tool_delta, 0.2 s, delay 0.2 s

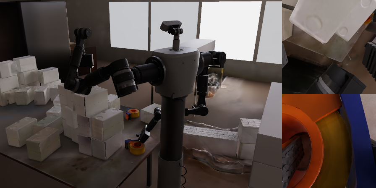R -24 1020 1676, -54 84 4, 7 0 100, 56. L -388 460 1631, 6 100 -3, 100 -6 -5, 80. Camera 1064, 0 34 94, 100 0 0

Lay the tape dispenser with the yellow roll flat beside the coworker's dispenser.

R505501500500501501452 L500500500500500500500
